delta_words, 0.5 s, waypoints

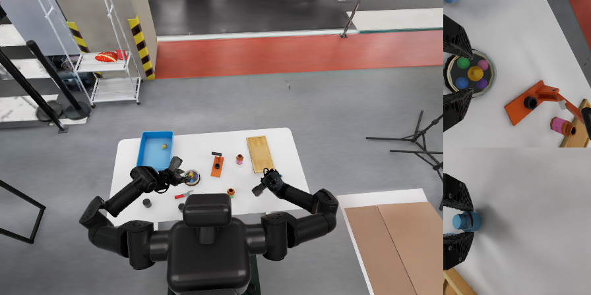R 347 1390 630, 36 90 25, -56 0 83, 30. L -198 1300 648, 39 77 51, 80 0 -60, 44. Camera 1405, 0 84 54, 100 -1 0

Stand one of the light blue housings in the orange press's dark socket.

R left 4 up 28 tipnear 2 cw 2 tipleft 3 close 30 L right 0 tipaway 0 open 1
